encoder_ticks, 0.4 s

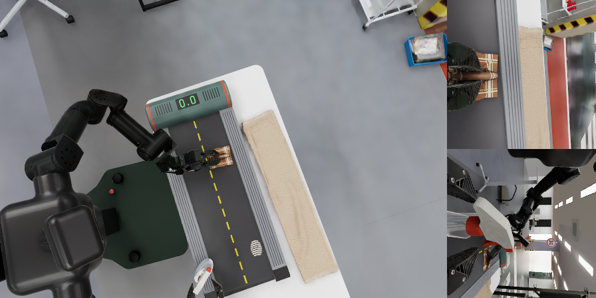R joints 95 -106 -43 -79 -97 -56 87, 336 -287 245, -2 100 -5, 100 2 0, 70. L joints -27 50 -56 -115 73 17 56, 513 159 79, 81 -3 -59, -3 -100 0, 12. Camera 490 21 1477, 4 12 -99, 97 -25 1
3126,838,1560,1149,942,1411,3040,70,1740,2613,1411,739,2884,2238,2683,12

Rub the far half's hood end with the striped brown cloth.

3126,838,1560,1149,942,1411,3040,70,1793,2714,1456,726,2900,2194,2621,0
